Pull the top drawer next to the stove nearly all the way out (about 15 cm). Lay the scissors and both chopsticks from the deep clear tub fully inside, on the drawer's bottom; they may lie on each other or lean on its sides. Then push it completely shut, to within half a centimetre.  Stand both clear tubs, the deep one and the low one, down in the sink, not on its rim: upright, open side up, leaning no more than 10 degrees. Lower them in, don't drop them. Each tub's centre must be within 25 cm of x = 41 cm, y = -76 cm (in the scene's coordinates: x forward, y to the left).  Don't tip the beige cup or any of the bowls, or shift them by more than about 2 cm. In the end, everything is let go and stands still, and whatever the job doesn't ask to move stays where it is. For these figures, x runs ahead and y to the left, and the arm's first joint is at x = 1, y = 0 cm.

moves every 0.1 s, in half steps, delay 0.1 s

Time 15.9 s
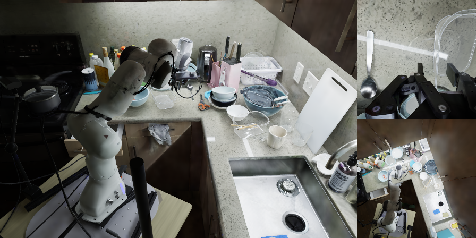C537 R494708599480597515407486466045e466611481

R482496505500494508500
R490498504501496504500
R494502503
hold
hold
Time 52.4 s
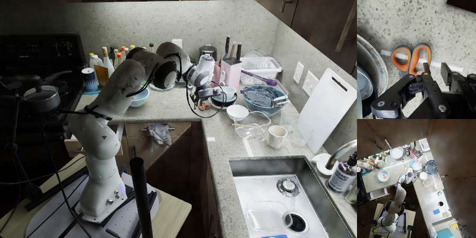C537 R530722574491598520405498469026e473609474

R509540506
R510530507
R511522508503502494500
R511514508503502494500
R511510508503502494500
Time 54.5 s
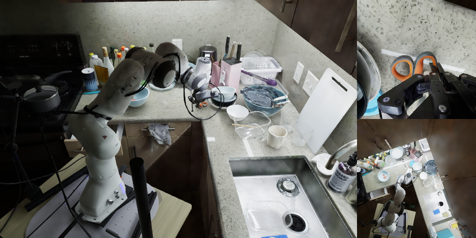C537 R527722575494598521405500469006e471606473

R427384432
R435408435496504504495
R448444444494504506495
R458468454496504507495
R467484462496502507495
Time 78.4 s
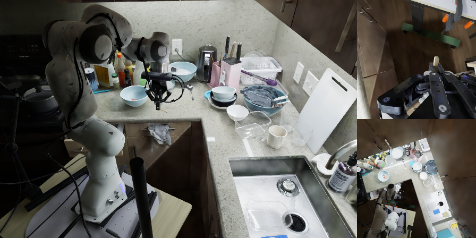C537 R471678503494592462401501516006e425567432

R316512500478482509495
R316512492482484510495
R314510485482484510495
R314510479483484512495
R316512478485486510495
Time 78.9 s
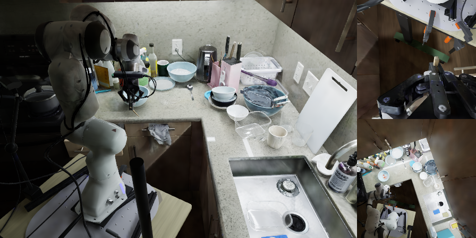C537 R437681507497587451400498502006e421567435

R319520475486488509495
R323528470486492509495
R331542467489496509495
R343554470492500509495
R374574484497502509495
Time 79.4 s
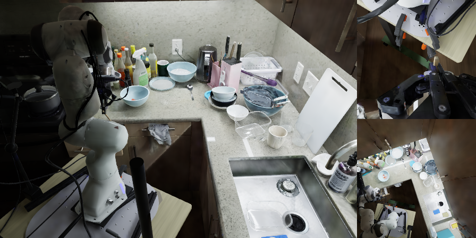C537 R400687504498584446400494494006e418568440

R399590492502504507495
R437606511507504507495
R459616525511506505495
R478618540517506505495
R488616550524506504495
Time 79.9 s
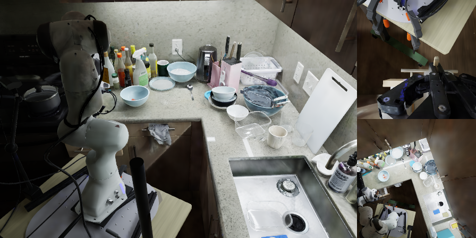C537 R387706508494588452401491494006e418571451

R494612558530504504495
R497608561534504502495
R500604564538504501495
R500602566541504501495
R498596565544504501495
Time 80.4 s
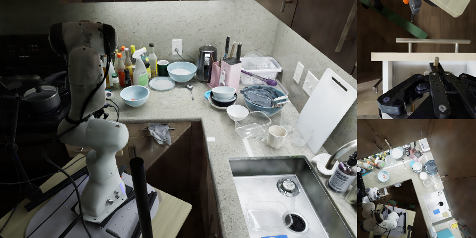C537 R386725521491596472401490495006e420577463

R498592562545504499495
R499588552545506502495
R499584544545506502495
R500580528540504502495
R500578517535504501495
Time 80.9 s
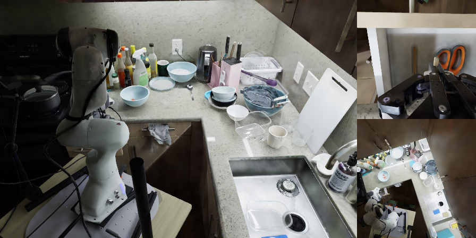C537 R386742534490599503401490494006e418585475

R499572507527504501495
R500566503520502500495
R501550501514502500495
R506536503510502498495
R507520507507502498495
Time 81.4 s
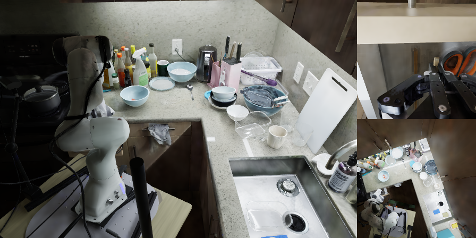C537 R385755535489598519401490494006e408595484

R507508507
R506502506501504499516
R507500504501504499516
R506500503500504500515
R506500503500502500505
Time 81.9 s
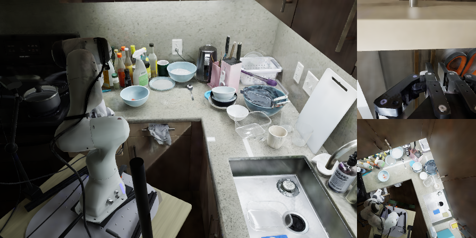C537 R385757536489597521401490493019e406597485

R504500501
R504500501
hold
hold
hold
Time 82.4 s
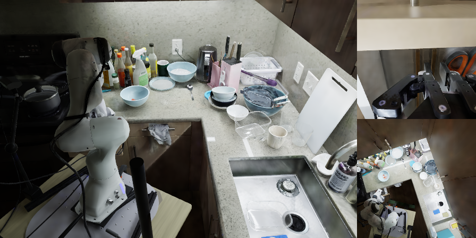C537 R386757536489597521401490494022e406597485

hold
R503492497
R503482494499500499500
R501460487491500497500
R500438480486498497500
R498402468476498499482
R499372458470496499482
R507358438472496498485
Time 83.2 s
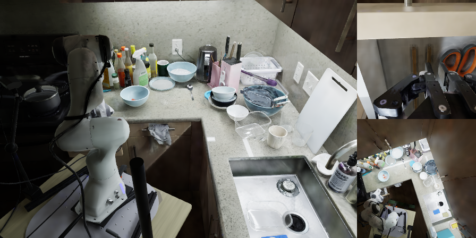C537 R384751535489598515401489496013e410592481

R518356415474492495495
R523384378480492495500
R524412348486492495500
R527452331491492494500
R534480327496492493497
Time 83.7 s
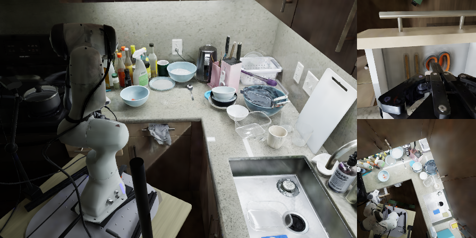C537 R382731520486599501401486498003e419576462

R536506354500492494497
R535522389504494493498
R533548429506494494500
R523568456506496497500
R509590470
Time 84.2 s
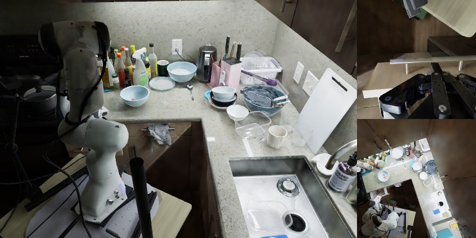C537 R386735501488599502401488495000e416574456

R498608473503498500500
R494606480
R491596489
R492568506501498501500
R493544521
